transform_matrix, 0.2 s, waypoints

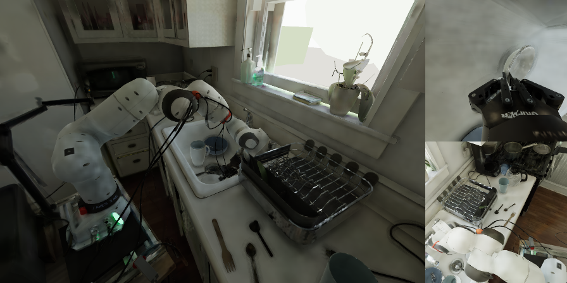R 514 -137 -145, -56 31 -77, -77 14 62, 7. Camera -3 -599 553, 58 60 -54, 72 -70 0
matrix: -0.301 -0.770 -0.562 0.514 -0.940 0.140 0.312 -0.137 -0.162 0.623 -0.766 -0.145; gripper: 0.007

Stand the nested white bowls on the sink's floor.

matrix: -0.299 -0.785 -0.543 0.519 -0.940 0.143 0.310 -0.137 -0.165 0.603 -0.780 -0.158; gripper: 0.000
